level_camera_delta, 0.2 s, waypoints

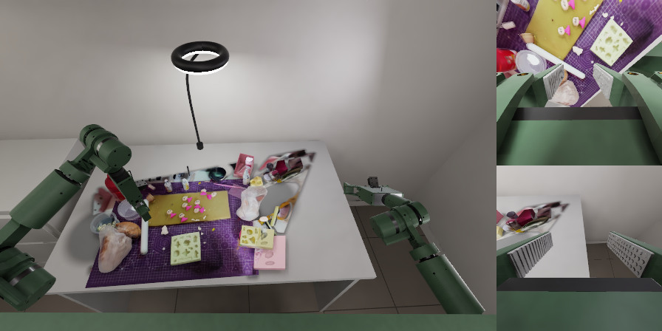R 428 732 557, 3 66 75, 100 -2 -2, 85. L -355 711 421, 0 100 0, 71 0 -70, 50. Base. Camera 905, 1 74 67, 100 -1 0

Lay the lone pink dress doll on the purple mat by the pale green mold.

R500500500 L500500500500500500502 B509497500
